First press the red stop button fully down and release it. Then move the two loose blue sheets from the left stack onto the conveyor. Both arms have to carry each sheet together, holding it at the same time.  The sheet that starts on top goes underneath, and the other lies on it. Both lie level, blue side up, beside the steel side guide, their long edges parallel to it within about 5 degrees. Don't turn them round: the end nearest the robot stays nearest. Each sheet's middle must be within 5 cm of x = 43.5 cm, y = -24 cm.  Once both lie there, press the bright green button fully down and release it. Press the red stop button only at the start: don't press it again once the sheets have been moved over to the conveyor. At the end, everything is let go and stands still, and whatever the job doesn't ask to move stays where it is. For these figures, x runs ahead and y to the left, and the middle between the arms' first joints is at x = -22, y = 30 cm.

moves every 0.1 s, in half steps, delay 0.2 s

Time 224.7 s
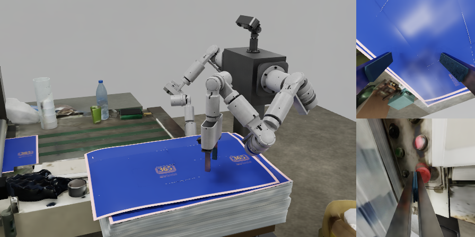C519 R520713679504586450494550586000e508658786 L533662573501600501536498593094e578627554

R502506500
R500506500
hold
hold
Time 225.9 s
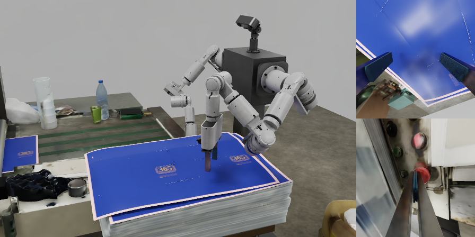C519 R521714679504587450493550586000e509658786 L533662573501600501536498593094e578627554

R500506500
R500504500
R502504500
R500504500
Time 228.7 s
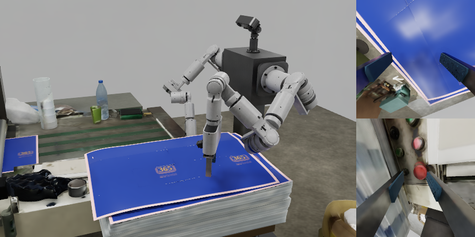C519 R520709682503587450494550587043e507657787 L531660559499600508524492597094e581625552

L533500403525476507500e528490481
L544504411527476507500e528488483
L552512423531478508500e528488483
L554518441535482511500e527488485
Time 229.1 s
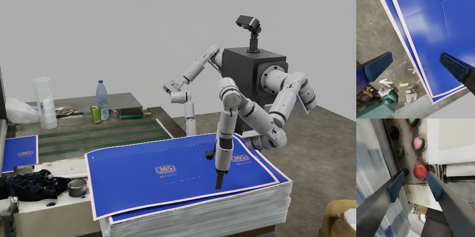C519 R520709682503587450494550587043e507657787 L537659539492597524508476597094e587623548

L555520460534486513500e527490485
L551524477535490517500e525492487
L544524494535494519500e523492488
L535520509533498519500e522492490
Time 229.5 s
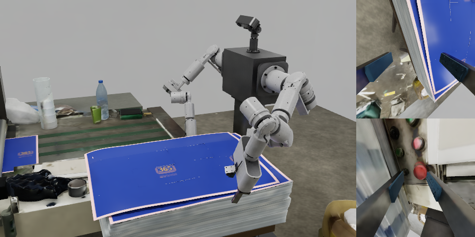C519 R520709682503587450494550587043e507657787 L548663528479586546500453588094e593621545

L527516520531500520500e520494492
L520510524526500521500e515496495
L511506527522502521500e513496496
L507504526519504518500e511496494
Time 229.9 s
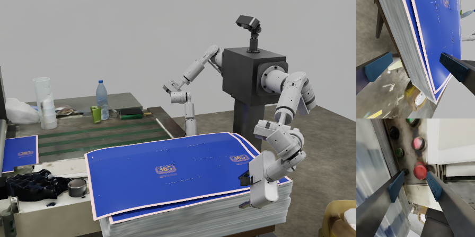C519 R520709682503587450494550587044e507657787 L555667529468571563507436576094e597620543

L504500519514502513500e509496496
L502500511507500507500e504498499
Le500500500
hold
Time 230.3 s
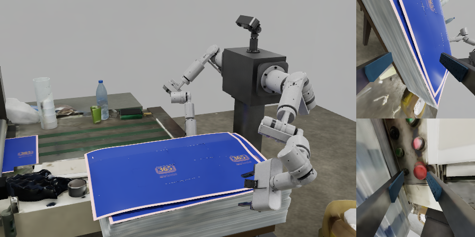C519 R520709682503587450494550587044e507657787 L557668534461557572517427566094e599619542

hold
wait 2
L502500498502500498500e503492496
L513504498505496495500e509492494
L527510499510490492500e513500496
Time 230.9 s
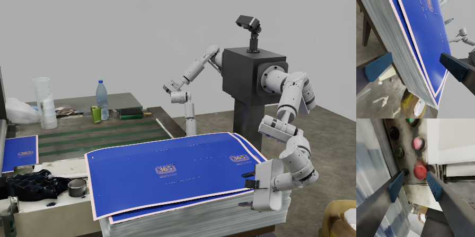C519 R520709682503587450494550587044e507657787 L557668535460556573518427566094e599619542

L536514501516486489500e524498492
L546514505521482488500e535494488
L551514510525482487500e539492487
L552508516529486485500e552490484
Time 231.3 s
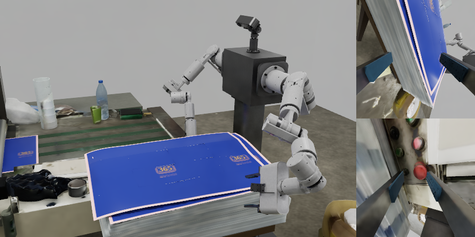C519 R520709682503587450494550587044e507657787 L561669535458552574511422561094e602618541

L551504520529488485500e554490484
L550500526527490487500e549490487
L545492531524496490500e549486489
L541484530522500492500e549484491
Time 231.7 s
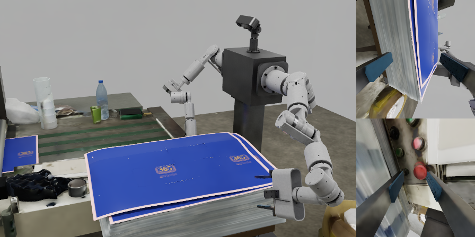C519 R520709682503587450494550587044e507657787 L573671539455540580494410542094e612616538

L535478527518504493500e548488493
L533476521511508494500e554482492
L532470512503510496500e558474493
L531470506494512497500e553466492
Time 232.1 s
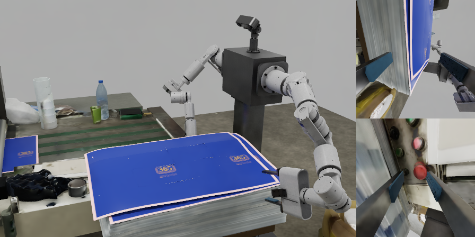C519 R520709682503587450494550587044e507657787 L581668545457530585489405528094e621613536

L527472499490512498500e544472496
L522476492486512499500e539478497
L521478488484510499500e535480499
L519480485484508497500e531480500
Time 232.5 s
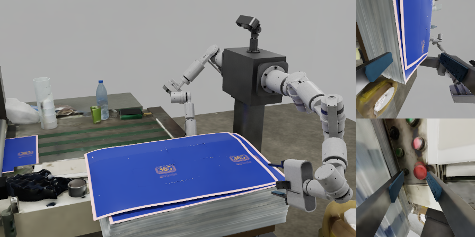C519 R520709682503587450494550587044e507657787 L587662546465535587489406533094e631608535

L515486485484506497500e524484501
L511490488488504500500e518486500
L507494493494502499500e512492500
L504498499e506496501
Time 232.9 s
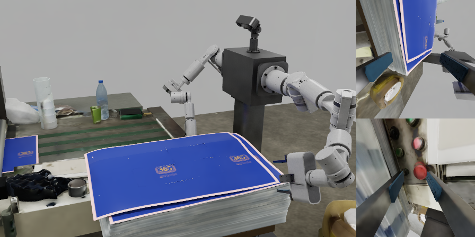C519 R520709682503587450494550587044e507657787 L590658543470544585490410543094e636605535

hold
hold
hold
hold
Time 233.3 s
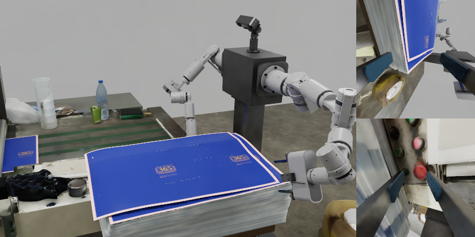C519 R520709682503587450494550587044e507657787 L591658542471546584489412545094e637604535

hold
hold
hold
R493498497498502502500e500500500
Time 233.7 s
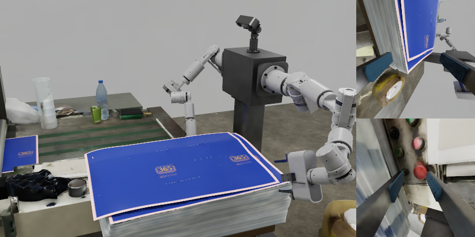C519 R520709682503587450494550587044e507657787 L591658542471546584489411545094e637604535

R474494485493508507500e502502502
R454482473487516514500e501502504
R436466463480520520500e503504505
R425450455471522525500e504506509
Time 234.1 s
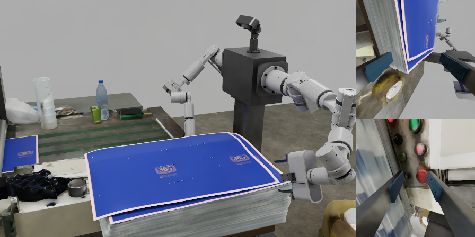C519 R516708680498585447496553585044e507657788 L591658542471546584489411545094e637604535

R422432450464524528500e504506511
R428414451462522529500e504506509
R439400457460518527500e504506509
R452392462459514524500e504506511
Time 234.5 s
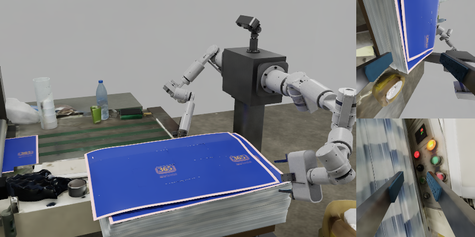C519 R500695670473568432499571571044e507658790 L591658542471546584489411545094e637604535

R467396471461510521500e502504509
R480404478466506518500e502504509
R491426486475502513500e503504507
R497456493484500507500e501502504
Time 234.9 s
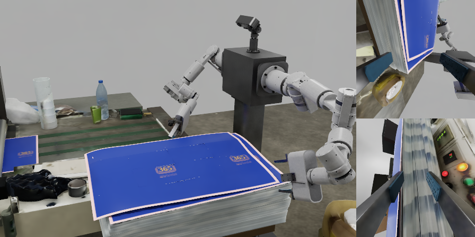C519 R491675663457542420492586550044e508659791 L591658542471546584489411545094e637604535

R498486498e500500502
hold
hold
hold
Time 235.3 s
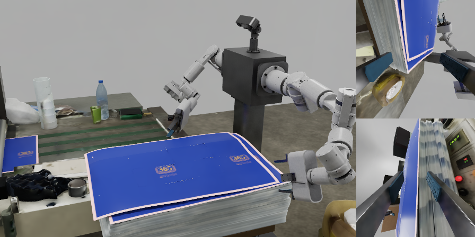C519 R490665661455529416487591538044e509659792 L591658542471546584489411545094e637604535

hold
R504506491494504499500 L500510500500500500460
R507514483487506495500 L502518500498500502460
R509514485489504496500 L504516499498500500461
R507514485489504496500 L504516501500500500474
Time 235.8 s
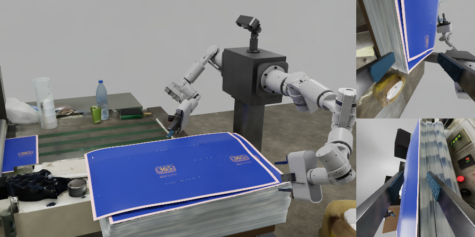C519 R491666660453526416488593535044e511661792 L591659542471547584490412546078e637604535

R508514481485504495500 L502520500500500500487
R505512485488504498500 L502516500500500500495
R505508483 L502514500
R509502477e502496478 L502514500
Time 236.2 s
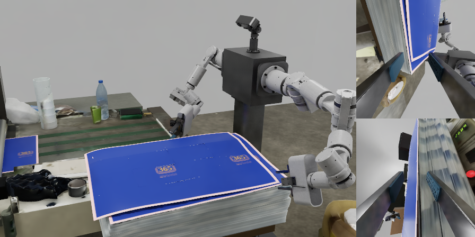C519 R492668656452520415492596526044e519668791 L592662542471547583490412546047e637605535

R509500475e497492475 L502514500
R507500477 L502512500
R503500486 L502508500
R501492494
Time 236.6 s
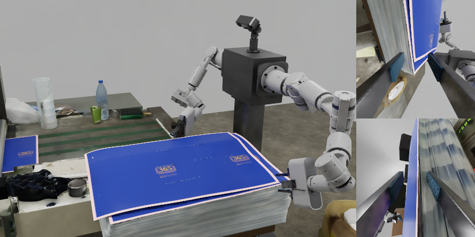C519 R494669652451519415493597525044e522668787 L592665542471547584491412546046e636607535

R500486498
R500488498
R500488498500500500488
R500488498500500500488
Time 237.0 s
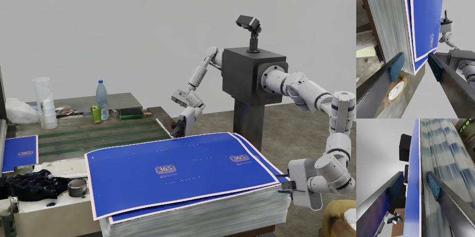C519 R494668651451519415493596525044e521668785 L592666542471547584490412546046e636607535

R500486498500500500494
R500488500
R500490500
R500492498
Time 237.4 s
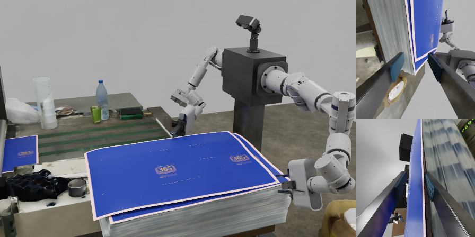C519 R494666650451519415493596526033e520667784 L592666542471547584491412546046e636607535

R500492498e485488495
R500492500e484488497
R498494500
R500498498
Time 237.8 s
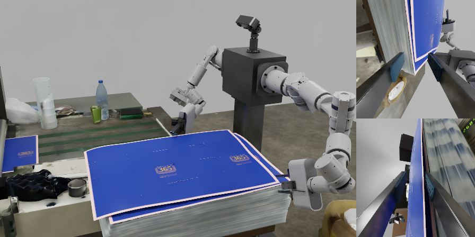C519 R494664650451519415493596525033e519665783 L592666542471547584490412546046e636607535

R501500496
R501500494
R501500494
R501500496
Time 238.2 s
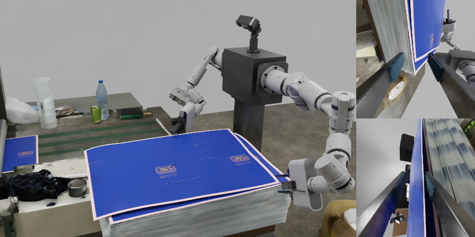C519 R494663649451519415493597525033e518665783 L592666542471547584490412546046e636607535

R503500496
R501498494
R501500494e491492494
R501500496e491492496
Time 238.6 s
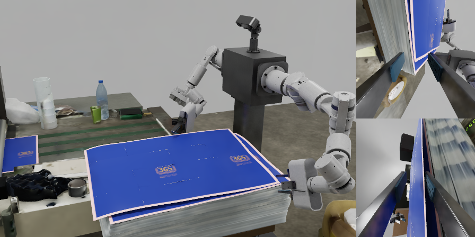C519 R495663648451519415493597525033e518665782 L592666542471547584490412546046e636607535

R501498496
R501500496
R501500496
R500498498500500500467
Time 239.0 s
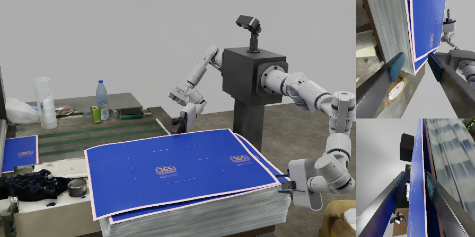C519 R495663647451519415493597525033e518664781 L592666542471547584490412546046e636607535

R500498500500500500467
R500500500500500500478
R500500500500500500491
R500500500500500500492
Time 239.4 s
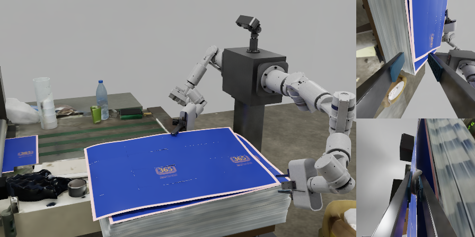C519 R495663647451519415493597525009e518664780 L592666542471547584490412546046e636607535

R500500500500500500492
hold
R506508499
R515516499500504500492
R511512498
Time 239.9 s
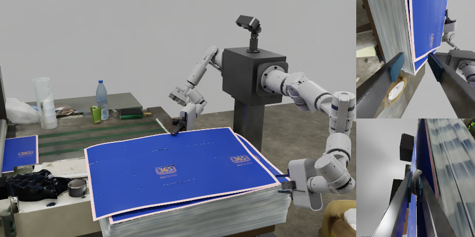C519 R495662647451518415493597525009e518664780 L592666542471547584490412546046e636607535

R513504498
R516500499502504500492
R519500498
R517500497500504500492
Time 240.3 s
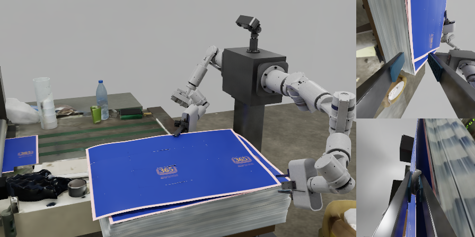C519 R497664647449518416493597525009e521666779 L592666542471547584490412546046e636607535

R515500499
R515500499502504500492e507498487
R513500498e505496485
R513498496500502500492
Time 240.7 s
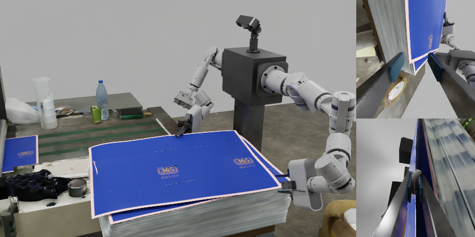C519 R501665647446520418494596527009e526667776 L592666542471547584490412546046e636607535

R510502500
R508502500500502500492
R504488499504502501492
R503476496506500501492
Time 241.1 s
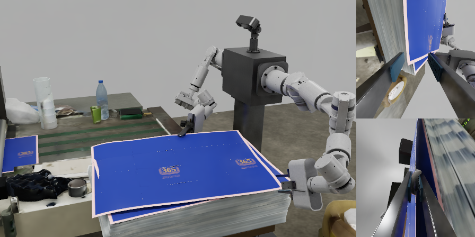C519 R503664646445519419494596527009e527667774 L592666542471547584490412546046e636607535

R501476496506500501492
R500486498e484484487
R500496500e489490496
hold
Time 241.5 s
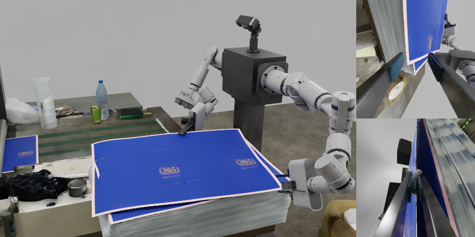C519 R504662646444523420494595531009e526666771 L592666542471547584490412546046e636607535

hold
hold
L499510506
L496520511502500500500
L495524513
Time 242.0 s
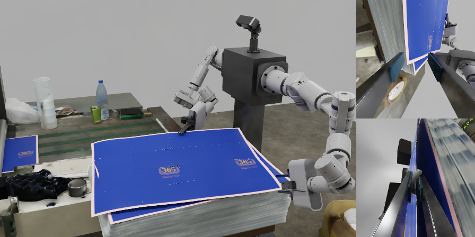C519 R504661646444522420494595531009e525664770 L592666542471547583490412546046e636607535

L496522511504500501500
L495522513
L495524515502502498500
L497524516502502498500
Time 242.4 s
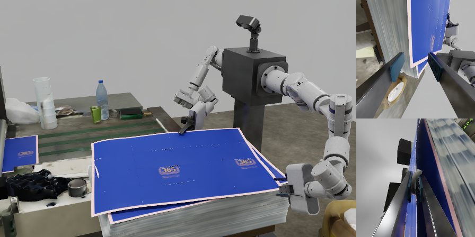C519 R504661646444522420494595531009e525664770 L591671545471545584491411544046e635609535

L497522514
L495514517
L495506526
L495502526
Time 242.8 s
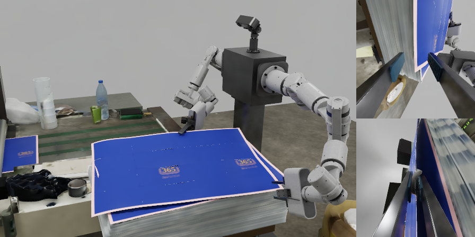C519 R504661646444522420494595531009e525664770 L590676548472544585491410543046e635611536

L497502518
L498492510
L499482504
L502476502502500500487
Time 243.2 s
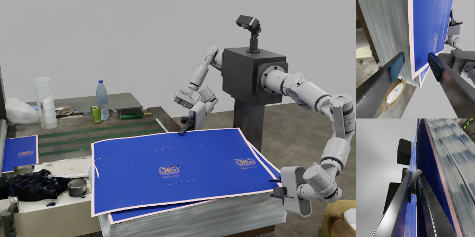C519 R504661646444522420494595531009e525664770 L589676552472544585491410543046e639608536

L500472502502500500487
L500472500500500500494
L500472500
L500478500
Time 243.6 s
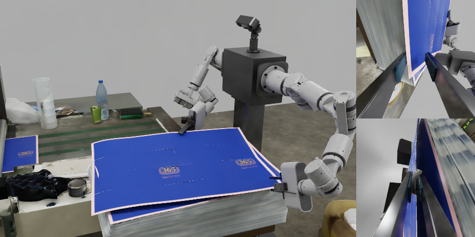C519 R504661646444522420494595531009e525664770 L589672553472544585490410543035e642606536

L500490502
L499496504
L499498504
L499500504
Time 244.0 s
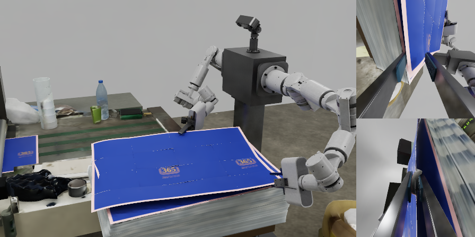C519 R504661646444522420494595531009e525664770 L589668553472544585490410543034e644603536

L499500506
L499498506
L499498504
L499500504
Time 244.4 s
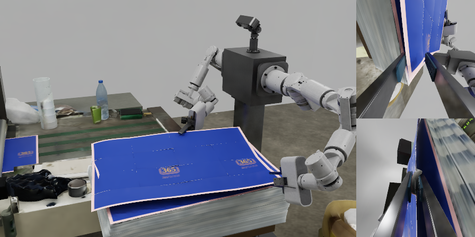C519 R504661646444522420494595531009e525664770 L589668554472544585491410543034e644603536

L499500504
L499500504
L499498504500500500467
L500498502500500500466
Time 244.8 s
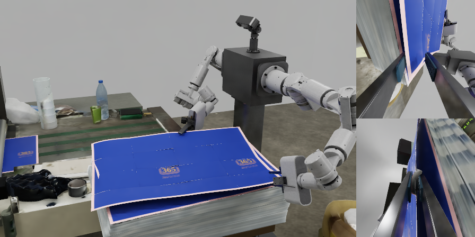C519 R504661646444522420494595531009e525664770 L589667555472544585491410543034e645602536

L500498500500500500477
L498498500500500500491
L500500500500500500491
L500500500500500500491
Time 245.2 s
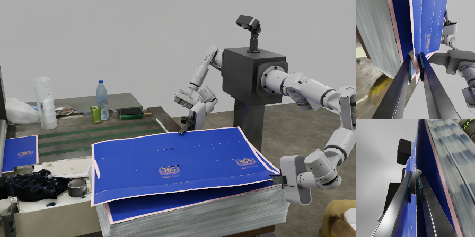C519 R504661646444522420494595531009e525664770 L589667555472544585491410543010e645602536

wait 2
R500490500 L500488500502500500492
R500478498 L500476502504500503492
R498474498498500502492 L497472504
R498474500 L497472504
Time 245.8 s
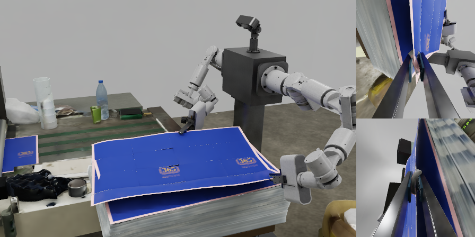C519 R504660646444523420494595531009e525664770 L589666556472543586491410542010e646602536

R498474500500500502492 L498470502502500502492
R498474498e482480488 L498470502
R498474500500500502492e480478490 L498472502501500504492
R498472500 L498472502
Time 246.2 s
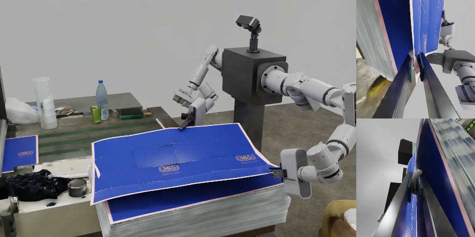C519 R503655646444522420493595531009e523662769 L588660556471541586492409541010e648600537

R498474500500500502492 L495472503504500503492
R496476501 L493472505
R491476502499500504492 L493474505502500502492
R491476502e476478497 L495474505
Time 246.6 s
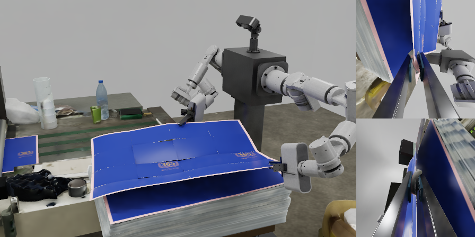C519 R503650646444521420492595530009e521659767 L588655557470540587494408540010e649598537

R489480504e470474498 L490476508502498502492
R487480506 L486478509
R484480507 L486478509502500502492
R480484508500498502492 L484482511
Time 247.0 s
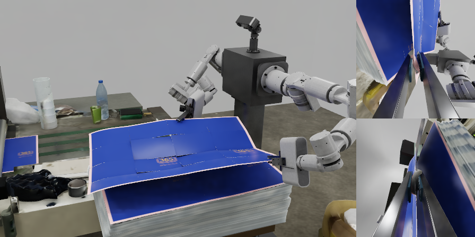C519 R501644646443520420491595530009e516655766 L586649558469538587495408538010e651597538

R476488510 L479486514502500502492
R473490511 L477488514
R478488510e467474514 L479490512
R476492510e464472515 L479494514500498502492
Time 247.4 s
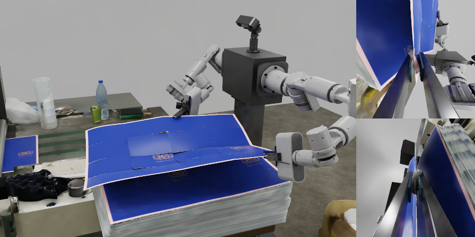C519 R497642648444519419490595530009e512652768 L582645561469537588496407537010e651597538

R473494511 L479496514
R473498513500498502492 L477496516
R473498513 L477496516
R473498513 L477496514502498500492
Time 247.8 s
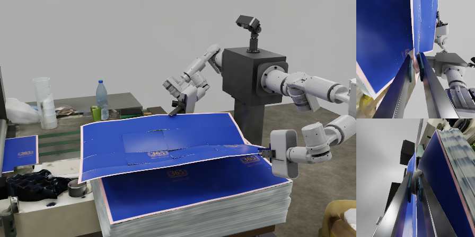C519 R492640650444519419489595530009e506648772 L577644564468536587496407537010e651597538

R473496511e474476519 L477496514
R473496511e471472521 L477498514
R473496511502498502492 L479498514
R475498511 L479498514
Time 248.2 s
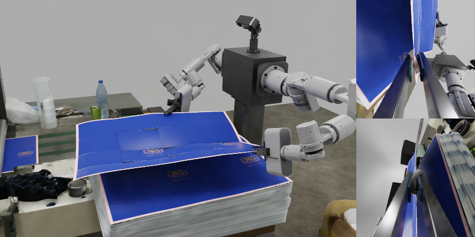C519 R486639653445518419489595529009e502645776 L573643567467536587496407536010e650597537

R473498513 L477498516500498502492
R473498513 L477498516
R473500513 L477498514
R475500511e479476524 L477500514
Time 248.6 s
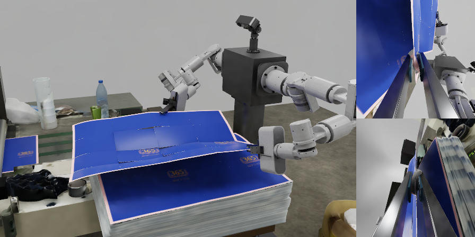C519 R481639655445518418488595529009e497642781 L568643570466536587496407536010e649598537

R475498511500498500492e477472524 L477500514
R473496511 L477498516
R473500513 L477498516500498500492
R484500507 L486500508
